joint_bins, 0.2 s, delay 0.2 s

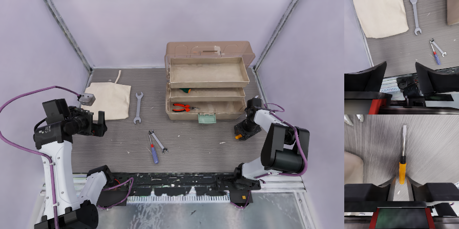R joints -13 88 45 -39 9 49, 237 -362 15, 10 -18 -98, -88 -47 0, 36. L joints 19 51 60 -63 18 23, 204 335 215, 64 -11 -76, -18 -98 -1, 90. Camera -112 -5 864, 49 1 -87, 0 -100 -1

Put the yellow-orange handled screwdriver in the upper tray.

132 116 138 110 130 127 0 127 128 128 128 128 128 253
